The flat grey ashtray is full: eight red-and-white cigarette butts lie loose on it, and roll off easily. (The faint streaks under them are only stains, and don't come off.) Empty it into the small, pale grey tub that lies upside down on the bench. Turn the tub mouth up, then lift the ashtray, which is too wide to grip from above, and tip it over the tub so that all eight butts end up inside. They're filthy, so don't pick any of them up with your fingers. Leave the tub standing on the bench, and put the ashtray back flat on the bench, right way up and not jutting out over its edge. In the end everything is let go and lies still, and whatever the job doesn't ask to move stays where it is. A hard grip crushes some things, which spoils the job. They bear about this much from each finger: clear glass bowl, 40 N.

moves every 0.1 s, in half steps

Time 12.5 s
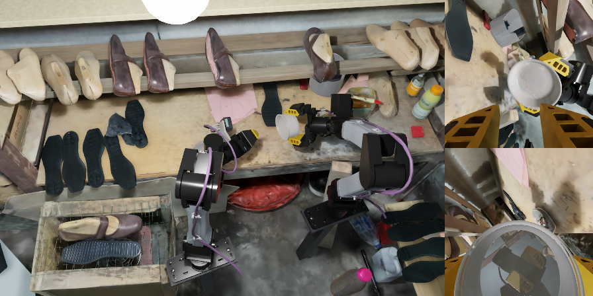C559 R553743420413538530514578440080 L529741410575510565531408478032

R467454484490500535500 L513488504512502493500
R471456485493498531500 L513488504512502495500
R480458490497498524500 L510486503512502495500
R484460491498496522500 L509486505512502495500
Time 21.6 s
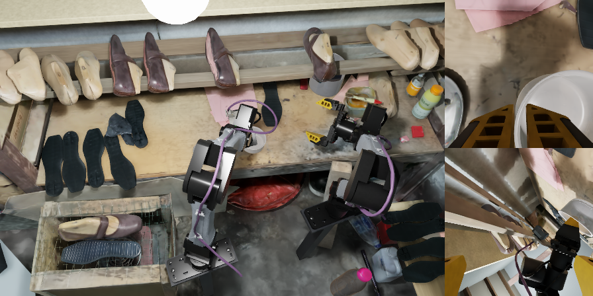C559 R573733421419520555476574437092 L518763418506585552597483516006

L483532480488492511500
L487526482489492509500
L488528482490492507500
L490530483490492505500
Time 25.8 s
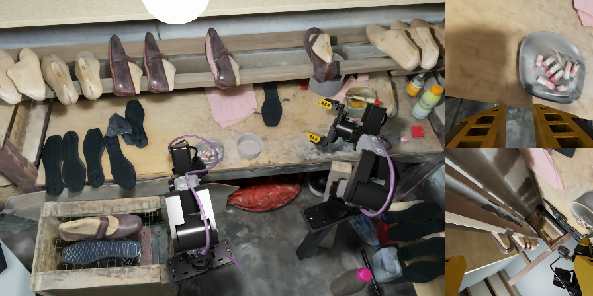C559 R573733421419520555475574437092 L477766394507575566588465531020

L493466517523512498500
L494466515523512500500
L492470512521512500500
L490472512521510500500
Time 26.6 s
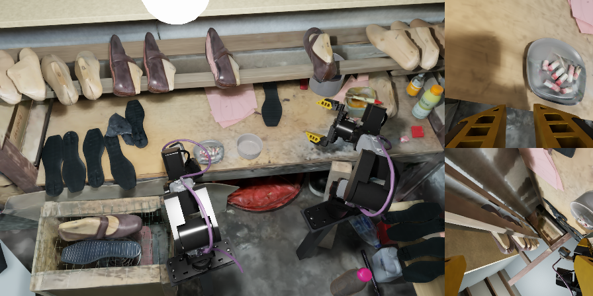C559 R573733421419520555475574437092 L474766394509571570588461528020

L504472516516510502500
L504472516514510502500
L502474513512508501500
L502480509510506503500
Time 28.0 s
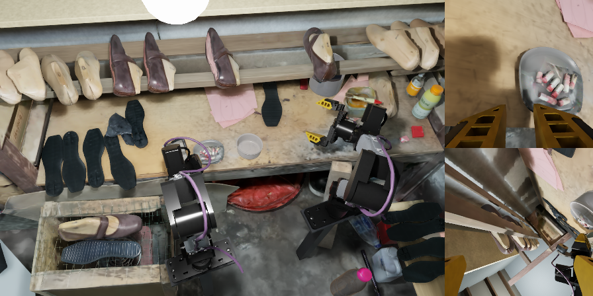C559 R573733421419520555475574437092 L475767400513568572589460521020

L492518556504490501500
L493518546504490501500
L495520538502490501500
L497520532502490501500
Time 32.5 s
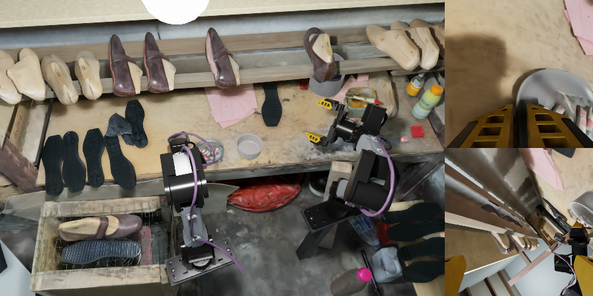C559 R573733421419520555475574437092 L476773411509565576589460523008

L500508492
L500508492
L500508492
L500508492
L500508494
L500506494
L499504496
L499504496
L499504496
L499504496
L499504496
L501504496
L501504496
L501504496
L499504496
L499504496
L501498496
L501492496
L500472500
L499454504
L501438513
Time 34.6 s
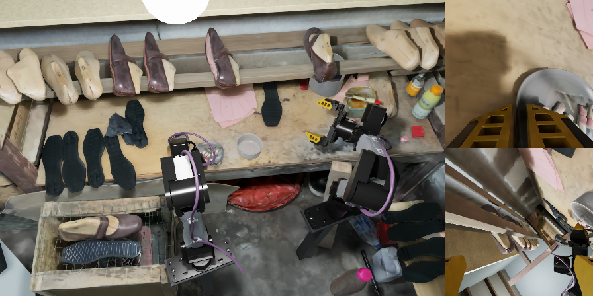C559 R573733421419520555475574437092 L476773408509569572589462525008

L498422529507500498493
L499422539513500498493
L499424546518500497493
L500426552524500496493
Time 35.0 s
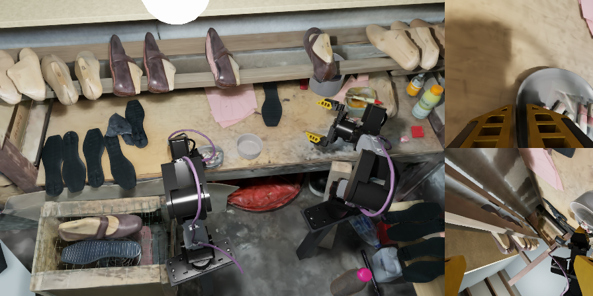C559 R573733421419520555475574437092 L476772405509575566589465529008

L499428556528500496493
L499428556530500496493
L498428558530500496493
L500428558530500496493
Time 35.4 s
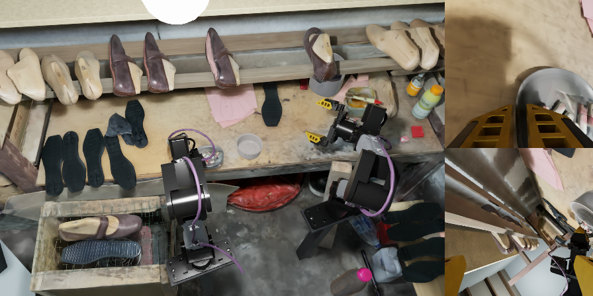C559 R573733421419520555475574437092 L476772405509575565589465529008

L499430556530498498493
L497434553530498498493
L499444546526500497493
L502460536521500498493
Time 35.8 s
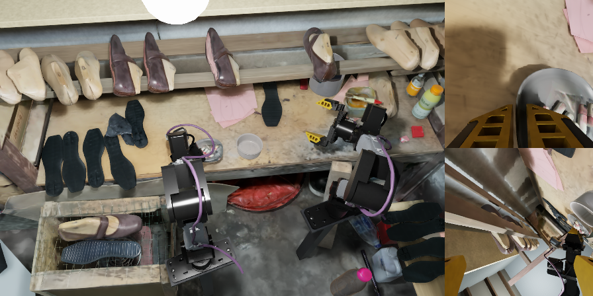C559 R573733421419520555475574437092 L475767409508571570589463528008

L502470528517500499493
L502478521513502499493
L502484515510502501493
L499488510508502500493
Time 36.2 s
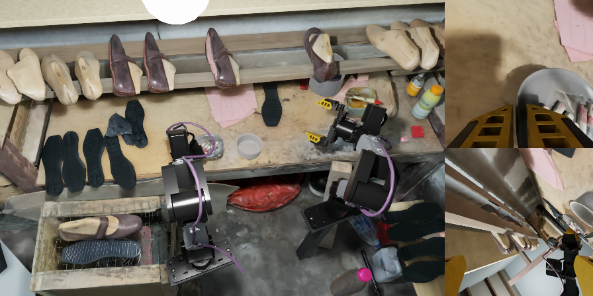C559 R573733421419520555475574437092 L476764411509568573588461525008

L498494506
hold
hold
L499504496
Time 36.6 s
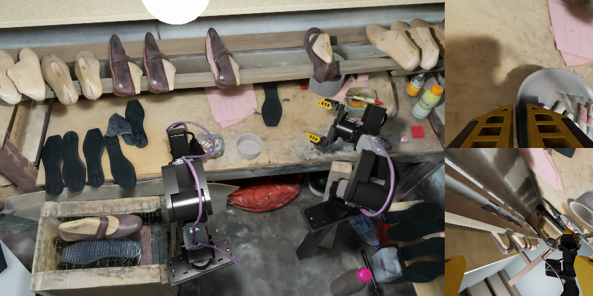C559 R573733421419520555475574437092 L476763412509566575589460524008

L497506495
L499504496
L499504496
L501506496
L499504496
L499504496
L501504496
L509496498
L515490500497498503493
L532474505496498505493
L546462507495496509493
L553460511494492513493
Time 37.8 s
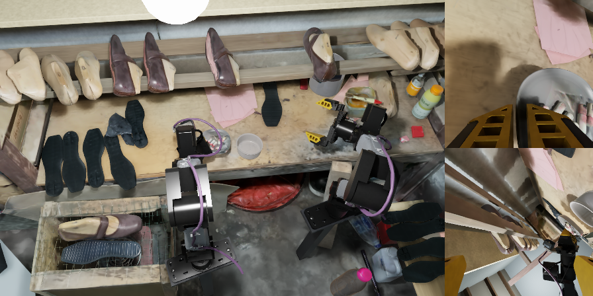C559 R573733421419520555475574437092 L483758414511565576590462520008

L550462514494488515493
L543480510492484514493
L533494507492482514493
L520504504492482514493
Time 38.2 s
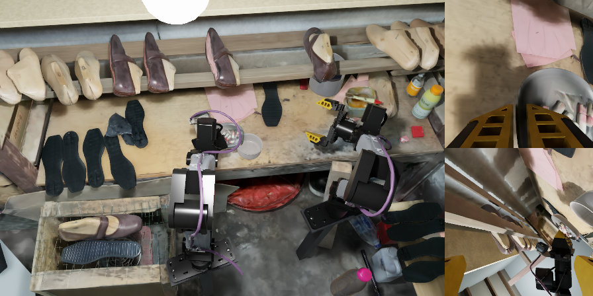C559 R573733421419520555475574437092 L495753416508565576592466519008

L510508503491484516493
L497508503492484521493
L491508502491486524493
L486508498490486528493
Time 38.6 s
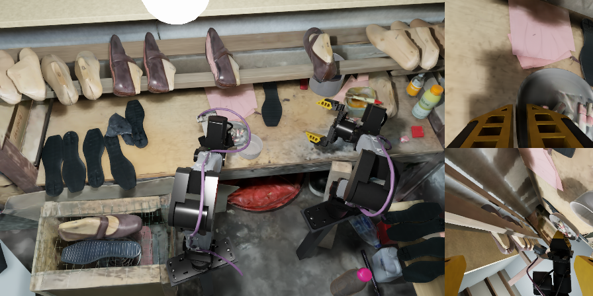C559 R573733421419520555475574437092 L498751417502565576594472521008

L482508497487488530493
L482508497487490532493
L482506497488490534493
L485508496488492536493
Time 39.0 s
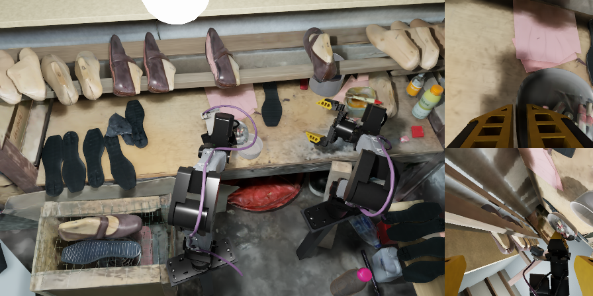C559 R573733421419520555475574437092 L498749417494565576595481524008

L485508494487492538493
L485508494487492538493
L485508494487492540493
L485506494486492542493
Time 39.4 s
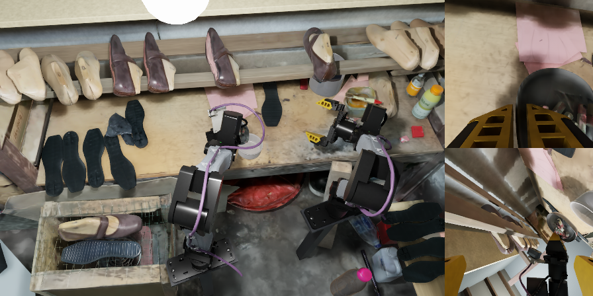C559 R573733421419520555475574437092 L499746417485564575597493525008

L485504494485492544493
L485502494485492546493
L486500492487492546493
L490500493486494548493
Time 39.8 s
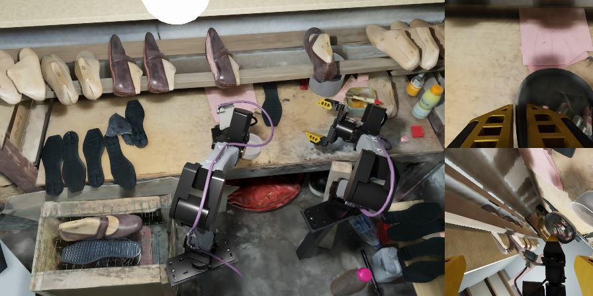C559 R573733421419520555475574437092 L501743418477562574597507525008

L491500493486494548493
L494500498486498548493
L495498503488500549493
L495498503488502551493
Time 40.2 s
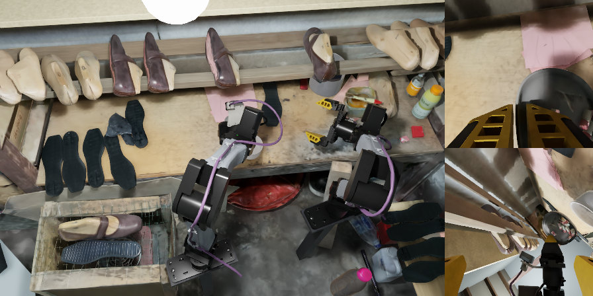C559 R573733421419520555475574437092 L504741419469559575595521522008

L498498506490504551493
L501498504492506550493
L503498505492506550493
L502494507497504547493
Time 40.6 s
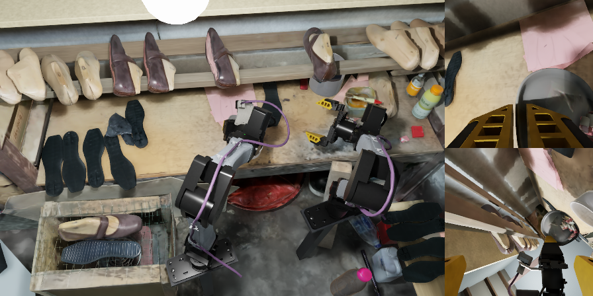C559 R573733421419520555475574437092 L507740419465555576592537515007

L505488510503500547493
L507484506513496543493
L508482502519494541493
L505484495524492538493
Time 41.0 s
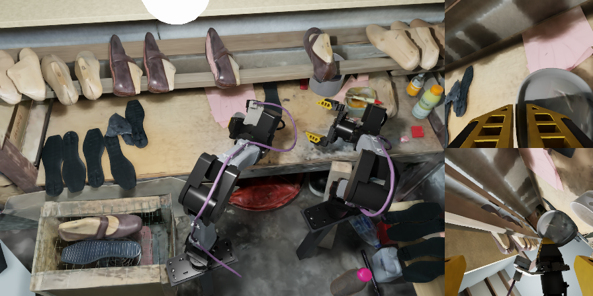C559 R573733421419520555475574437092 L512736420461545581586549515007

L499494487524490538493
L497502480523488538493
L497500480525488536493
L499496481526488534493
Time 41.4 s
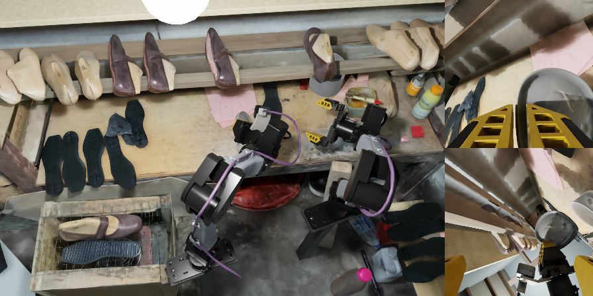C559 R573733421419520555475574437092 L515734418457529586580557520007

L498494479526490532493
L498496479525490530493
L496498478521492529493
L495500482516490523493
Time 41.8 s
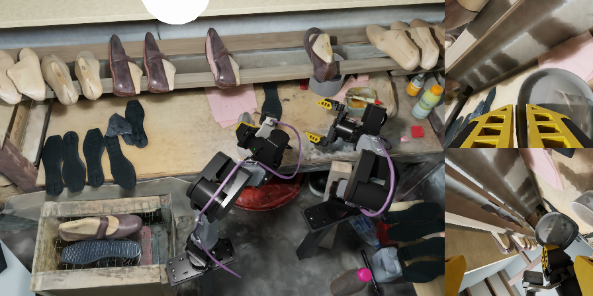C559 R573733421419520555475574437092 L517733416456514589574562526007

L492506483511490520493
L492514485505492518493
L490526483499492518493
L490532483495492517493
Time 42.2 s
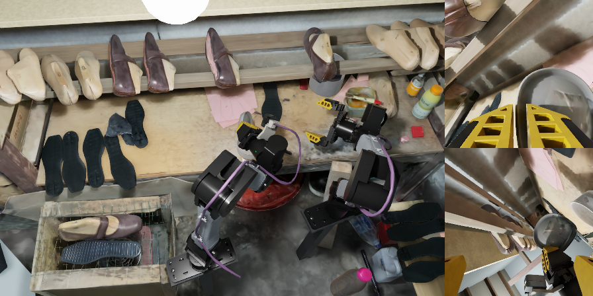C559 R573733421419520555475574437092 L517732415456507590571564530007

L490530485494492515493
L489528488495492511493
L487530488495492511493
L487532488493492510493
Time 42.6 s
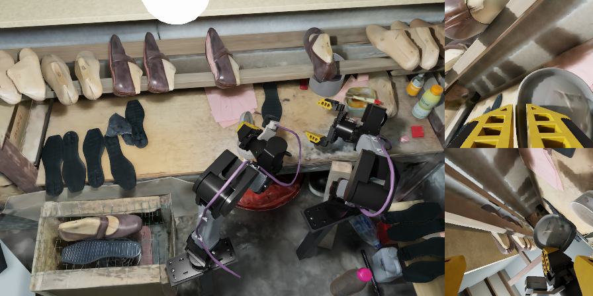C559 R573733421419520555475574437092 L517732415456505590570564531007

L487534488490492512493
L490528491493492510493
L493516494496494507493
L497508497
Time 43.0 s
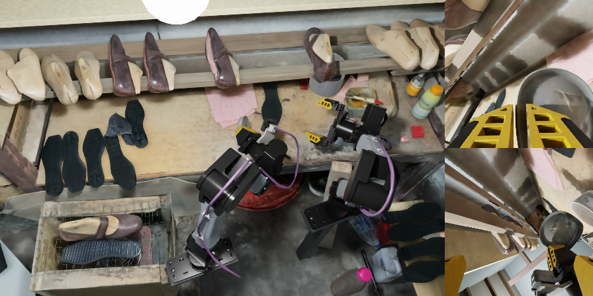C559 R573733421419520555475574437092 L516736413453506588566569530007

hold
hold
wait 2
L496500501498502493493
L487502501498502487493
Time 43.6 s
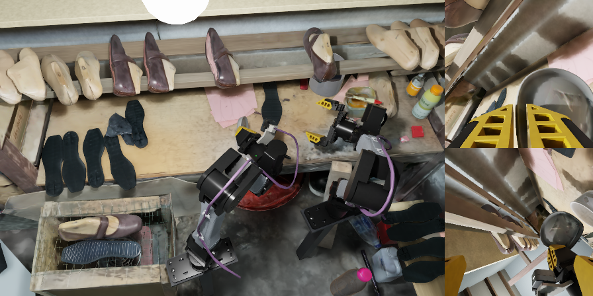C559 R573733421419520555475574437092 L516736413452506587566569531007

L471504500493502475493
L458502501492504462493
L445504503489502451493
L441516502486504446493
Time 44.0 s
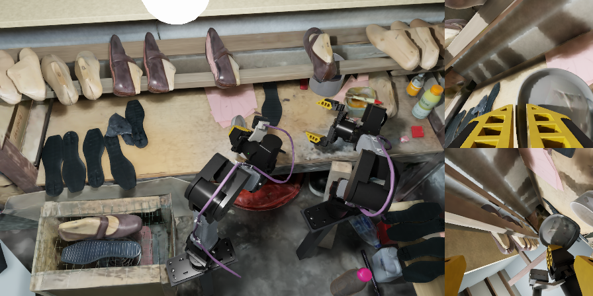C559 R573733421419520555475574437092 L509735414453515587576558531007

L444534499482506445493
L445542495481508443493
L448546491480508440493
L452544493480508438493
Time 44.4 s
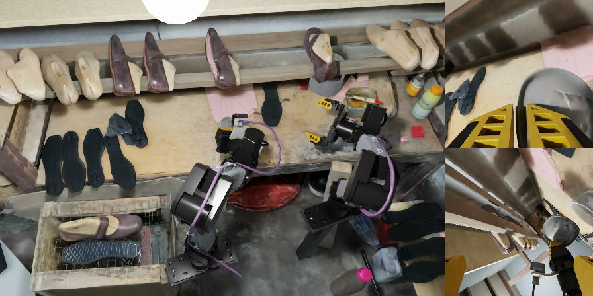C559 R573733421419520555475574437092 L499739414459531586588539528007

L457544492483508437493
L461544491483508437493
L463548490483508437493
L467546491485510435493
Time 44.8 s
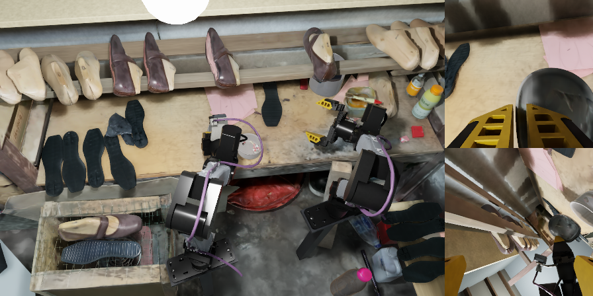C559 R573733421419520555475574437092 L489746414469547583595516526007

L472546490488510434493
L474544488488510434493
L479542492490510435493
L483542493490510435493
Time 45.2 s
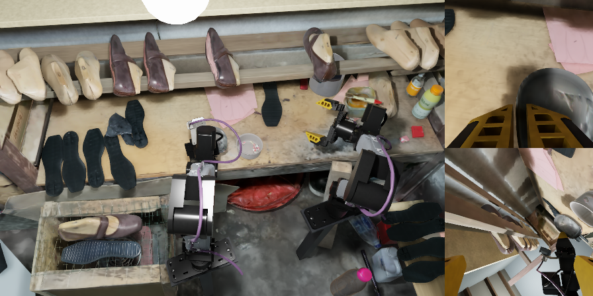C559 R573733421419520555475574437092 L480753413483558580596492527007

L488552492488512434494
L490564491487512436493
L500564492491512445494
L511552497496510457494
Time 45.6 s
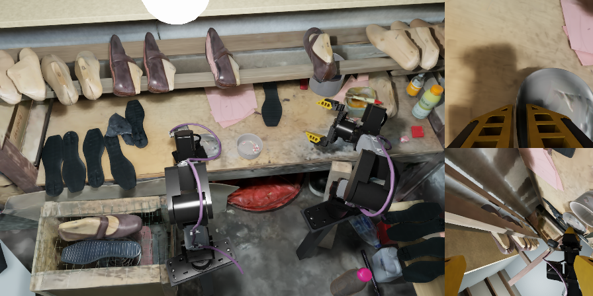C559 R573733421419520555475574437092 L474765410498568574591471529007

L517534505503510468494
L516510511507508475494
L511504512509506482494
L507502510510504486494
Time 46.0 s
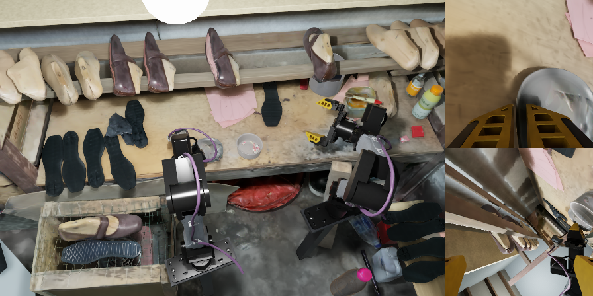C559 R573733421419520555475574437092 L476770411505568573590465527007

L508508509508502488494
L507510506505502489494
L504506507507502490494
L503506503505502491494
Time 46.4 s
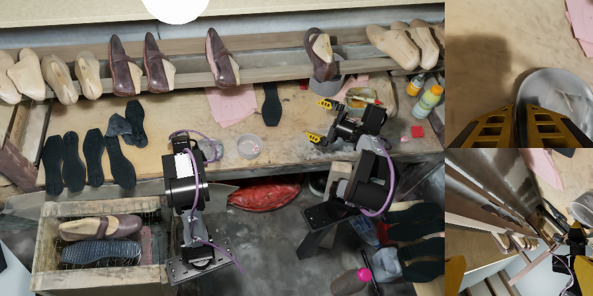C559 R573733421419520555475574437092 L476772412507566575589462525007

L504510501503502490494
L503516497500500492494
L503516497500500492494
L502514492498500493494
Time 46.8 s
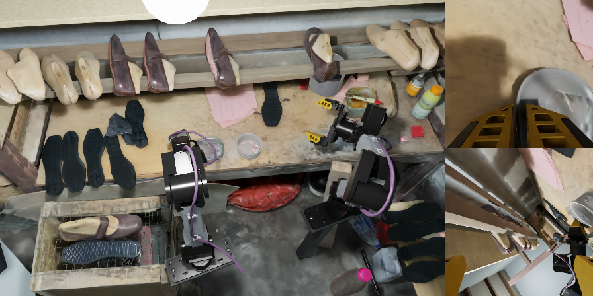C559 R573733421419520555475574437092 L476773413508564577589460524007

L501514490495500495494
L501514488495502495494
L501514488495502495494
L501514488495502495494
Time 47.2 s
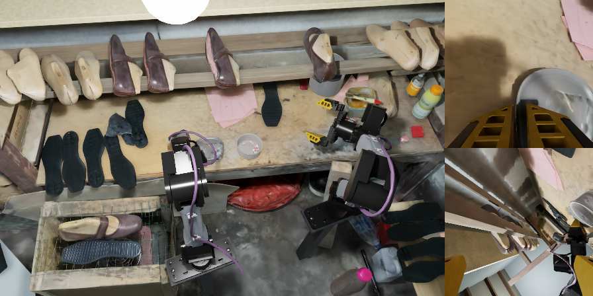C559 R573733421419520555475574437092 L476773413508563577588460524007

L501512488493500494494
L501512490493500496494
L503510490494500498494
L503510490494500498494
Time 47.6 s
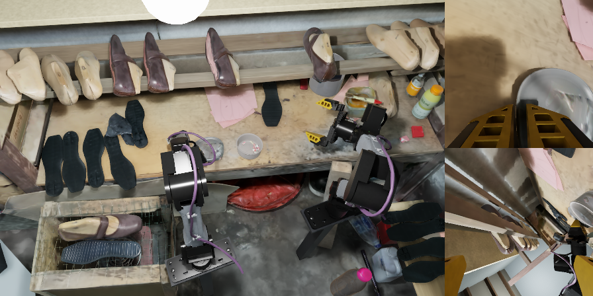C559 R573733421419520555475574437092 L476773413509564577588459524007

L502510492
L502510492
L502510492
L502510492
L502510492
L502508492
L502508492
L502508494
L502506494
L501504496
L501504496
L501504496
L501504496
L501504496
L501504496
L501504498
L501504498
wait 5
L501502498500500500520
L501500498500500500520
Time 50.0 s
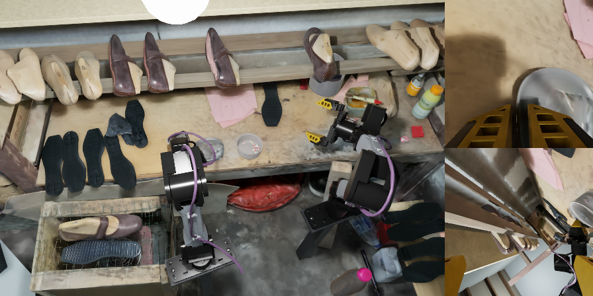C559 R573733421419520555475574437092 L476774412510564576588459524017

L497492495500500500515
L492480491
L488452478
L485424466
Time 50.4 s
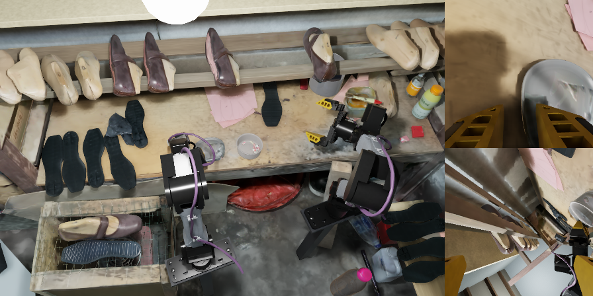C559 R573733421419520555475574437092 L476774408510568572588460526025

L484382462506496500540
L489348472515498500540
L492336485520500502540
L495342490520502502529
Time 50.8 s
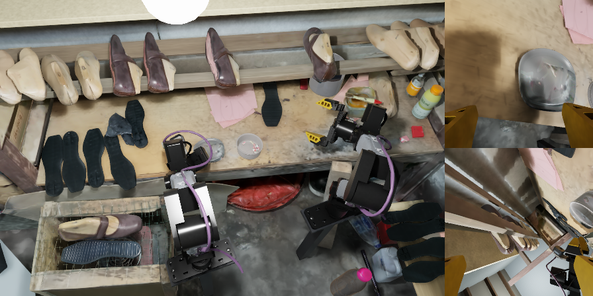C559 R573733421419520555475574437092 L475760398509572569587461530080

L494374507520502502519
L496396515522502502506
L495418526524502503500
L492422535528502504500
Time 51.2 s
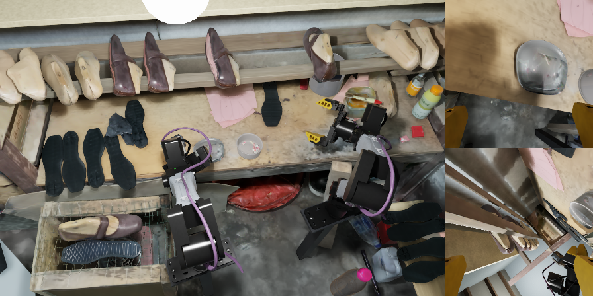C559 R573733421419520555475574437092 L476756393510576564587461532092

L489414547534500504500
L487408552538500505500
L486406556538500507500
L486406556540500507500
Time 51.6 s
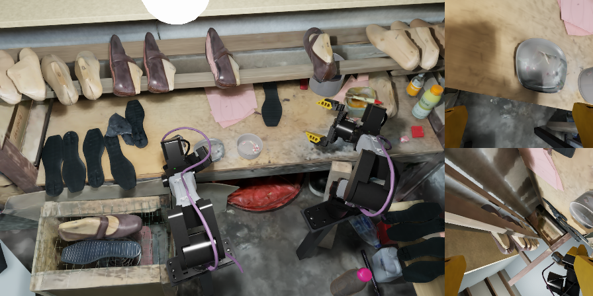C559 R573733421419520555475574437092 L476754393511575565587461531092

L487416552536500506500
L491440539528500504500
L492462529520500504500
L493474523516500502500
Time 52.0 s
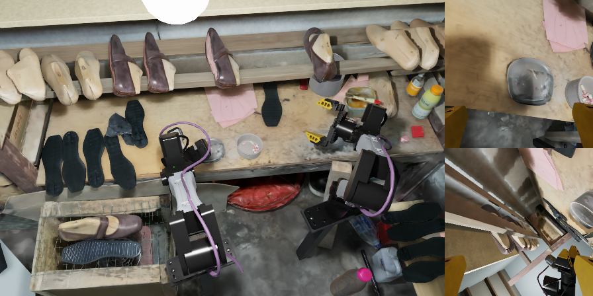C559 R573733421419520555475574437092 L475748397510569572587459527092

L494478519512498501500
L496484515510498503500
L497490510506498502500
L499496504
